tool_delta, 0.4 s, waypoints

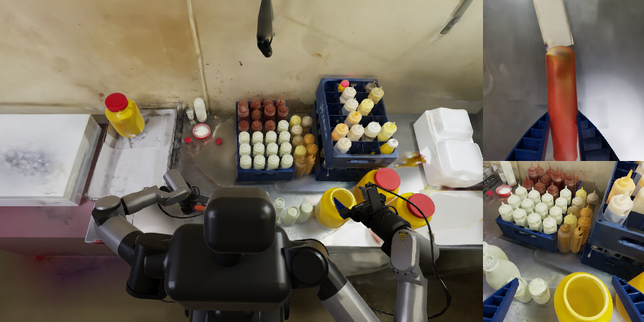R 389 942 348, -29 59 76, 93 -3 38, 102. L -232 1289 415, 10 99 -1, -8 0 -100, 27. Camera 1343, 0 89 46, 100 0 0

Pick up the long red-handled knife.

L480489500509500425473
